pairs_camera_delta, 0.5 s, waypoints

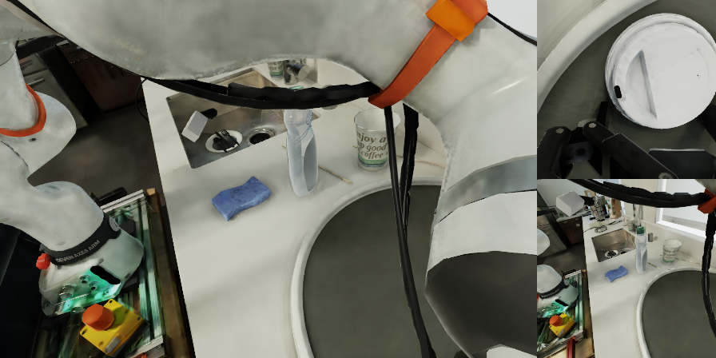R 244 251 253, 16 72 68, -69 -41 60, 85. Camera 415, -18 -72 -67

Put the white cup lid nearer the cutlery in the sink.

position x=-15 y=+10 z=+1 rotation rx=-0.5 ry=+0.5 rz=-0.3 grip=-1
